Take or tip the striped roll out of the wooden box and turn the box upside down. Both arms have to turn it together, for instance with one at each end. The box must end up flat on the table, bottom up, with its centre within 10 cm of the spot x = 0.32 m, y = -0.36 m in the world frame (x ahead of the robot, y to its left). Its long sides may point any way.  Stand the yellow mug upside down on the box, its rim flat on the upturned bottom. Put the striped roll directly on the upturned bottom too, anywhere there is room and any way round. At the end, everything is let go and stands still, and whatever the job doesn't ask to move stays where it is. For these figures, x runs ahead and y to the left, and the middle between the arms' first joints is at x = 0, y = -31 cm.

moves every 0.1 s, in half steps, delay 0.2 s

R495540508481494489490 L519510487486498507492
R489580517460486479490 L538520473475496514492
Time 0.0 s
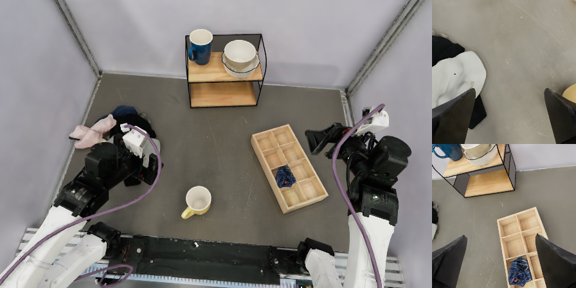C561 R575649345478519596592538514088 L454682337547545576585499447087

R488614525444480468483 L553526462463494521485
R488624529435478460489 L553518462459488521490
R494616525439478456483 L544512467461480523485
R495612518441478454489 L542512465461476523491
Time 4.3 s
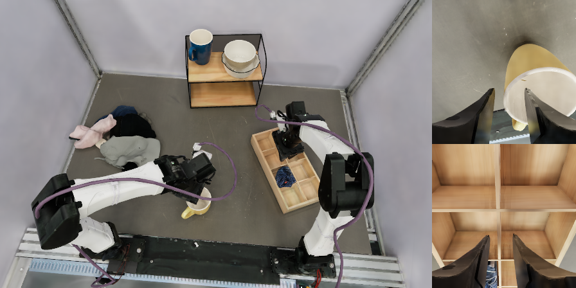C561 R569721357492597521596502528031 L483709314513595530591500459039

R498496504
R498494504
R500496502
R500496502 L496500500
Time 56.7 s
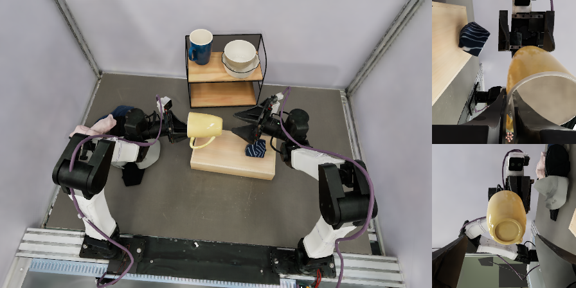C561 R516673367412499547497600496087 L488682362596500527500400503007

hold
hold
hold
R476502504
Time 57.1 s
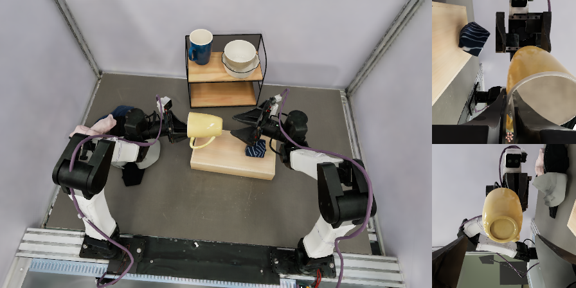C561 R516674366411500546497600495087 L488682362596500527500400503007

R454506505
R430506507
R423500515
R424490525502508500500
R426478533506510500500
R442476534506512502500
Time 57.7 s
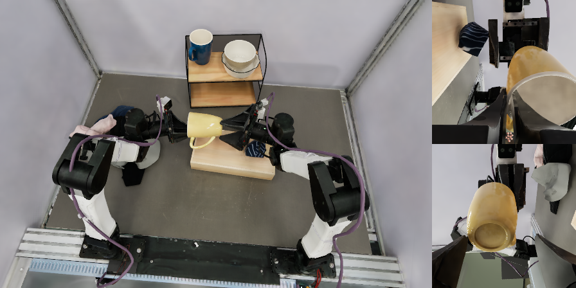C561 R505678363409502542498600492087 L488682362596500527500400502007

R456484531504510500500
R480490529502512500500
R494490530502510500500
R498490524502510500500
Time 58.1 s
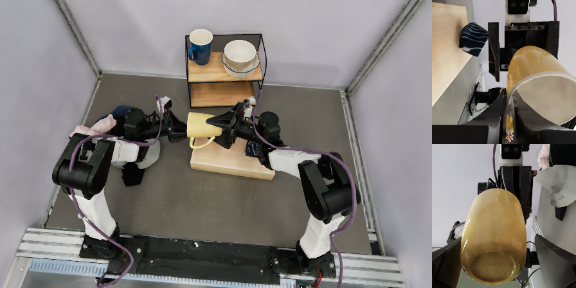C561 R495677364409500542498600494087 L488682362596500527500400502007

R498490522502508498500
R500490522502508498500
R500490522502506498500
R499490518
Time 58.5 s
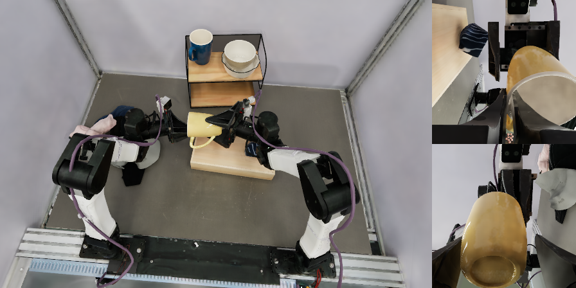C561 R495677365410500544498600494087 L488682363596500528500400502007

R499492510
R500498504
hold
hold
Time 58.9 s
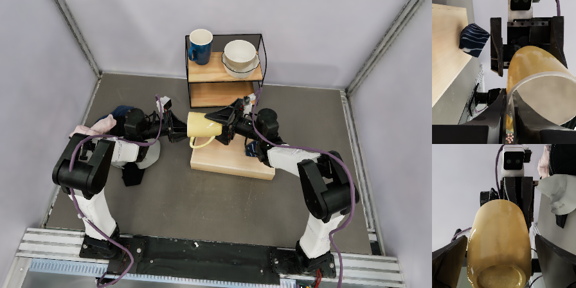C561 R495675367411501546498600494087 L488682363596500528500400502007

hold
hold
R500496500500500502460
R500496500500500502460
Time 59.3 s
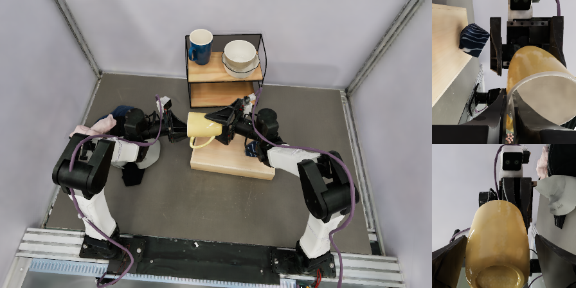C561 R495676368411501546499600495087 L488682363596500528500400502007

R500498498500500502460
R502504498498500500460
R502504498498500500460
R500504498498500500460
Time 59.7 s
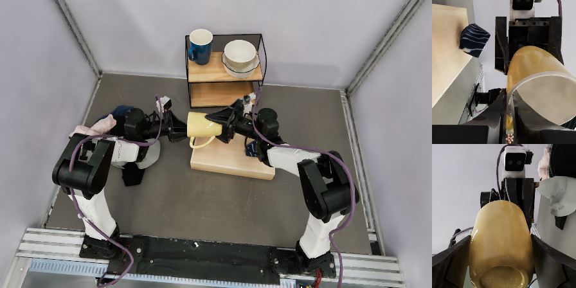C561 R495675368411500546498600496074 L488682363596500528500400502007

R500504498 L500500500500500500524
R500504498 L500500500500500500524
R500504498 L500500500500500500522
R502494498 L500508500
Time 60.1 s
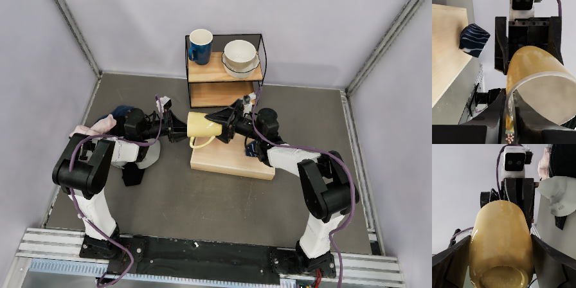C561 R495676368411501546498600495074 L488681363596500528499400501018

R502492496 L500510500
R502492496 L500510500
R502492496 L500510500
R502492496 L478510502
R502492498 L456510503
R502492498 L436508502
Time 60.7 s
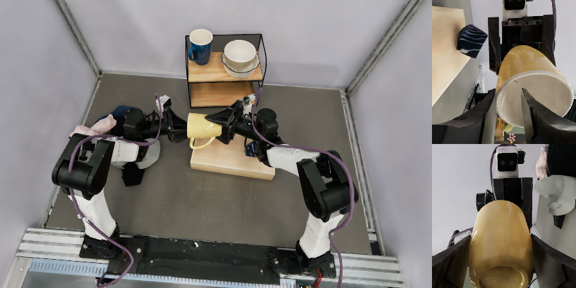C561 R495677368411502546499600494074 L488680363596499528499400500030

R502492498 L420508504
R508502495500500474490 L408484476
R514512495500502446490 L402462449
R520512493501502422490 L396448423494506500500
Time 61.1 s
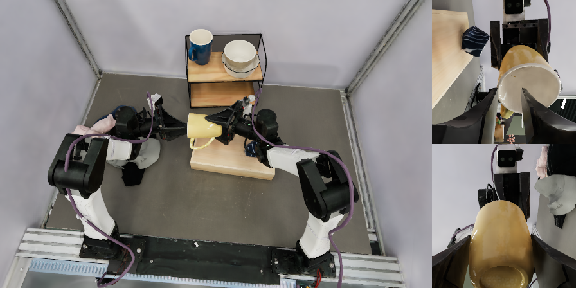C561 R495677367411502546499600493074 L479680365595499530499400500030

R524498494506502409490 L396446413490508501500
R526500494505500403490 L429482435482508499500
R529522482499500398490 L465514456476510500500
R536546473491500394490 L492538476472510498500
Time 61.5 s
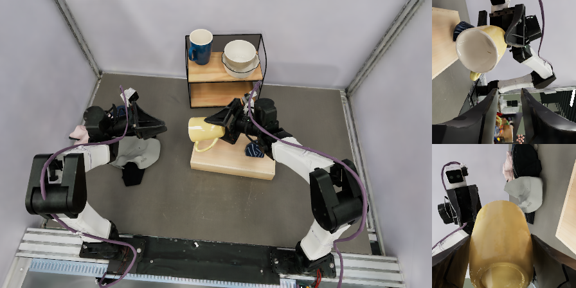C561 R497679368418530549531595492074 L463667357595496531500401490030

R544554469488502393490 L501544486472506498500
R548556473488502393490 L501542490474504498500
R553560478486504391490 L502542494474502498500
R553564482485504399490 L500536496478502498500
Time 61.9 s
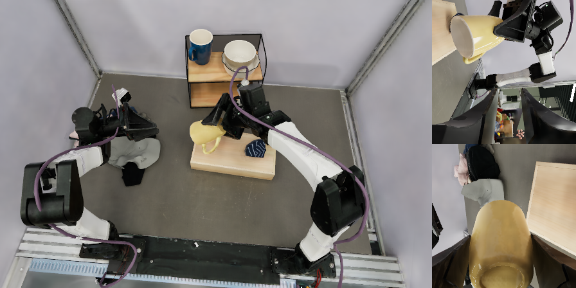C561 R499680367440562550569572493074 L460665354596497529500400491030

R553560488485504405490 L500526500484500499500
R552560498484502421490 L500514502492500499500
R549558507483500433490
R543556513482500441490
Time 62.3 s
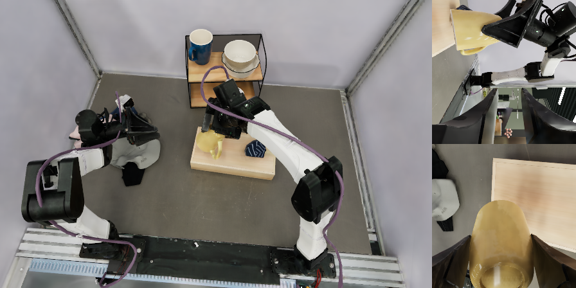C561 R502688366473584547593536490074 L460669353596499528499400502030

R537554513482498445490
R530536504485498459490 L500496500506500502500
R529518488488498471490 L500496500506500502500
R528502476490498479490
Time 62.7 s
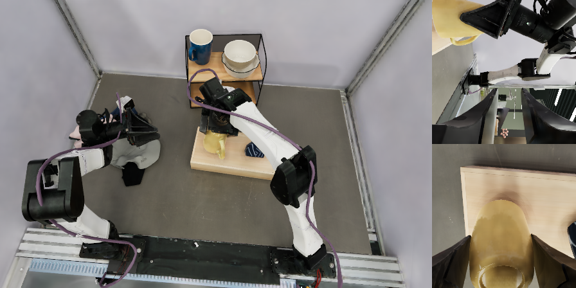C561 R504697371494590542598513488074 L460670354596499528498400504030

R525490480495498484490
R519488487497498488490
R515488489497496490490
R513488489497498490490 L500496500
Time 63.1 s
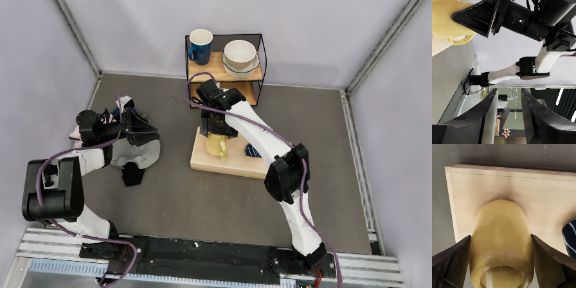C561 R506700370500592539599506488074 L460670354596499528499400503030

R511492491497498492490 L500496500
R507498491496498494490 L500496500
R506508494 L500494500
R504510496 L500494500
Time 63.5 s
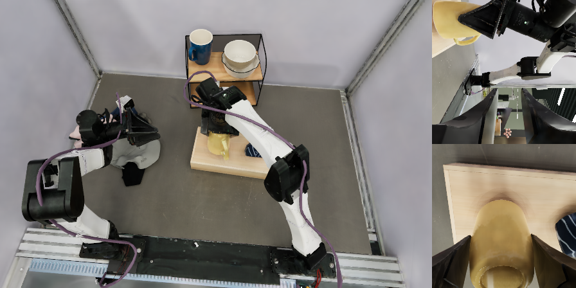C561 R507697369502592540599503489074 L460670354596499528499400502030

R500510500 L500494500
R500510502 L500494500
R498508502 L500494500
R498504502 L500496500
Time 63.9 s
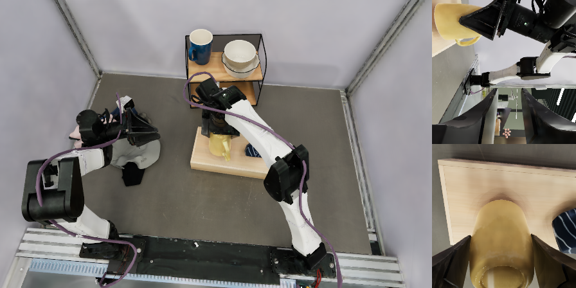C561 R508697368503592538599501490074 L460670354596500528499400502030

hold
hold
hold
hold
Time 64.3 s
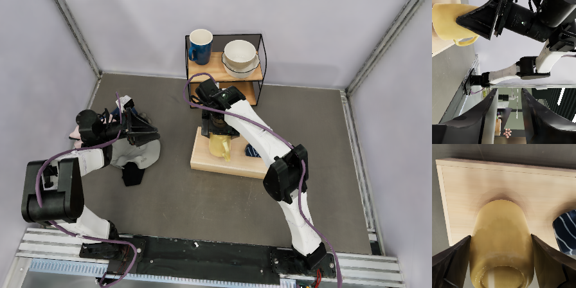C561 R508698368504593537599500490074 L460670353596500528499400502030

R498506502
R498512502
R498516502
R498522498
R502524496
R502522496
R500518496
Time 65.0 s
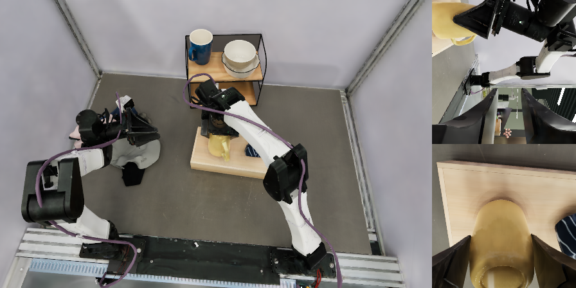C561 R508700369503592538599501490074 L460670353596500528499400502030

R500514496
R500500500500500500490
hold
hold
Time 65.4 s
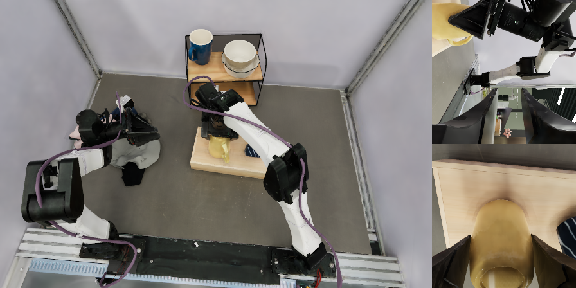C561 R508702368504593537599500490074 L460670353596499528499400502030

hold
hold
hold
R500500498500500500514
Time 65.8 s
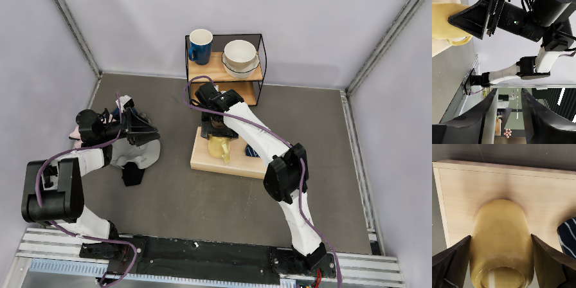C561 R508702369504593538599500490074 L460670353596499528499400502030

R500500498500500500514
R500500498500500500514
hold
hold
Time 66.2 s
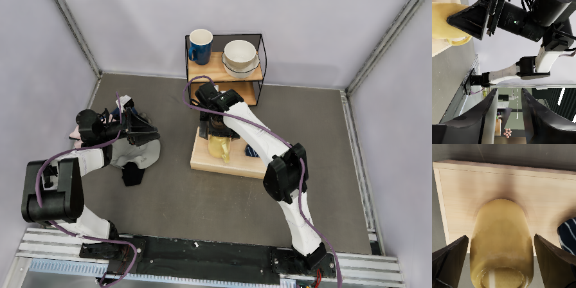C561 R508702369504593538599500490085 L460670353596499528499400502030

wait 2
R501474492504500500500
R501448484508500499500
R500422478512500499500
R500396474516500499500
R513378451526500500500
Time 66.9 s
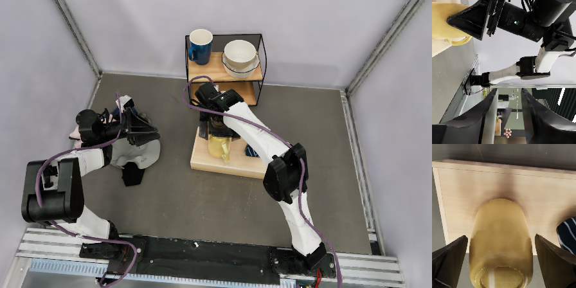C561 R508701368504593537599500490087 L460670353596499528499400502030

R531378426532502502500
R559388392538506499500
R568392381546506501500
R545426427540508503500
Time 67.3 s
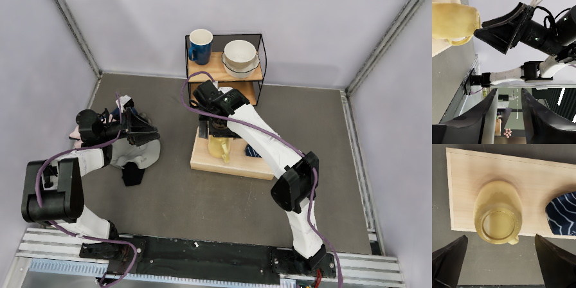C561 R510686360504589546600500493087 L460670353596499528499400502030

R520462473528510504500
R501496512514510503500
R497528520504510498500
R499532514500508496500
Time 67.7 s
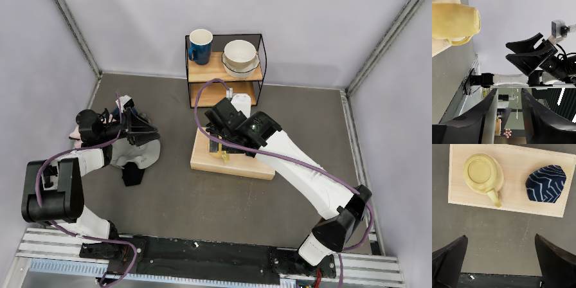C561 R516671345500579561600504495087 L460670353596499528499400502030

R501530510500508496500
R501524508500506496500
R500514506
R500502504
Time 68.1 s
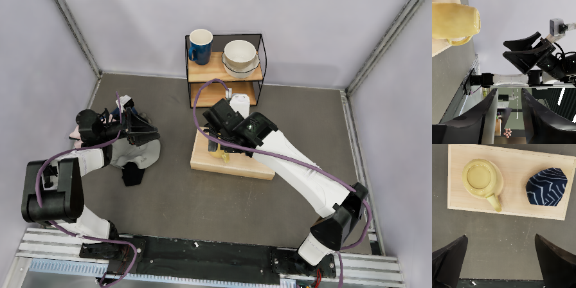C561 R516674347503579562600503492087 L460670353596499528499400502030

hold
hold
hold
hold
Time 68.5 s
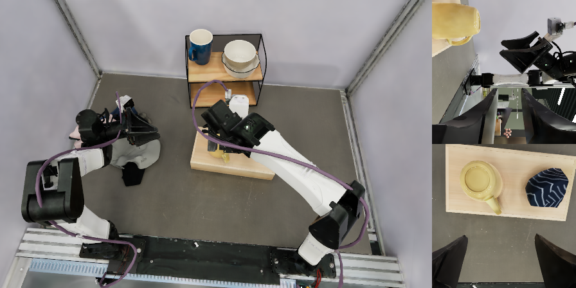C561 R516675348504578562600502491087 L460670353596499528499400502030

hold
hold
hold
hold
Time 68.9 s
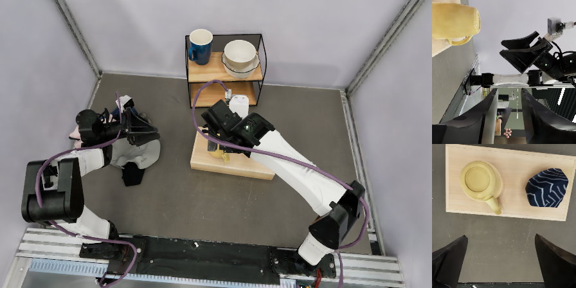C561 R516675348504578562600502491087 L460670353596499528499400502030

hold
hold
hold
hold
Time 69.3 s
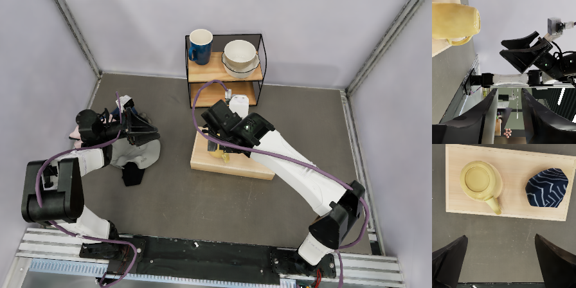C561 R516675348504578562600502491087 L460670353596499528499400502030

hold
hold
hold
hold
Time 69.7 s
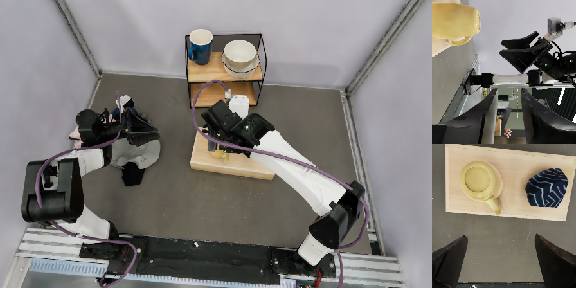C561 R516675348504578562600502491087 L460670353596499528499400502030

done
